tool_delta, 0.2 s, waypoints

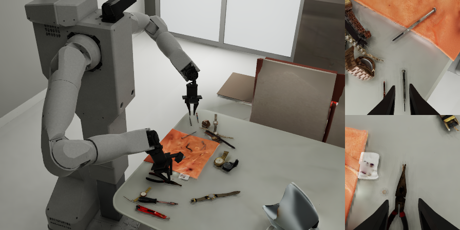R -16 1249 1345, 40 91 -10, -24 0 -97, 39. L 104 1220 1799, 1 94 -33, -100 0 -4, 19. Camera 1292, 0 56 83, 100 0 0

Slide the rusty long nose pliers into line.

R518505471504501491513 L500500500500500500501
